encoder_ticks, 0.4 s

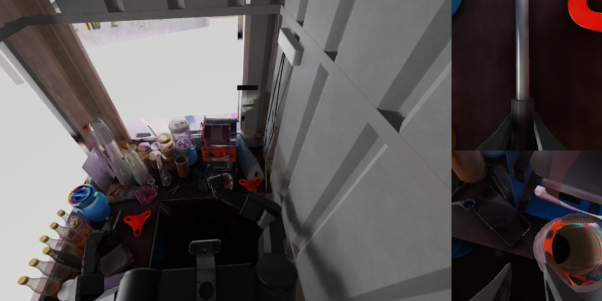R joints -57 10 67 -81 -44 -46 68, 573 -5 179, 58 13 -80, 25 -97 2, 31. L joints -3 -49 11 74 34 -21 -60, 349 584 28, 35 16 -92, -6 -98 -19, 18. Camera -100 -62 1188, 67 -2 -75, -7 -100 -3
1405,2166,2809,1121,1552,1530,2817,31,2013,1494,2178,2890,2440,1808,1361,18

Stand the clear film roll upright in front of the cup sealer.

1405,2166,2809,1121,1552,1530,2817,32,2016,1499,2169,2885,2439,1803,1365,0
